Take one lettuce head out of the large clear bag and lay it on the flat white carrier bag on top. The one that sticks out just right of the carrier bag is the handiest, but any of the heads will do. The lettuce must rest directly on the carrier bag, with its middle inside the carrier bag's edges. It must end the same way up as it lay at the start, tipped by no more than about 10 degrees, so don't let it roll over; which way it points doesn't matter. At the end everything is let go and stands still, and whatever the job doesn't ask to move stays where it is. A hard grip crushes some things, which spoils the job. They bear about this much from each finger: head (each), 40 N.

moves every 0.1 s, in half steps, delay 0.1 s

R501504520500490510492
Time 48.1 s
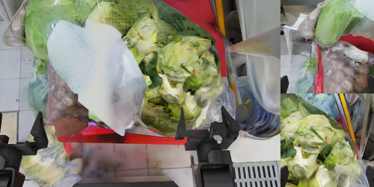C578 R546650268496533594600499504098e562663153 L431652265498535594600499502100e423664148

R500506539501480520492
R520510555499480519495
R526508560499480519500
R523514561496480519500
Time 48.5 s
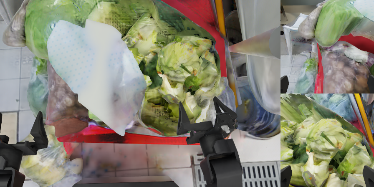C578 R545650275477530593597514520091e566661158 L431652265498535594600499502100e423664148

R523518558495480521500
R522520559496480519500
R522524559496480519500
R517532559495480521500
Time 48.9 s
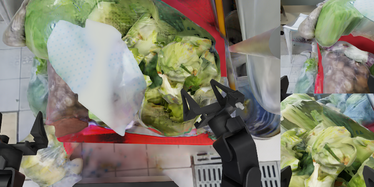C578 R545651286456524586588530537091e573657169 L431652265498535594600499502100e423664148

R512540555494480523500
R505546545492482519500
R498552538492484514500
R499536522494492508500
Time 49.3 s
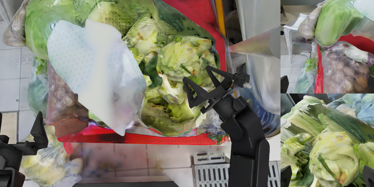C578 R545656294440515579576543549091e577653178 L431652265498535594600499502100e423664148

R508524513493500500500
R506506502
R504502501
R503502502
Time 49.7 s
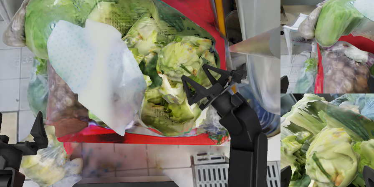C578 R545658295440517579576544548091e577652181 L431652265498535594600499502100e423664148

R503502502
hold
hold
hold
hold
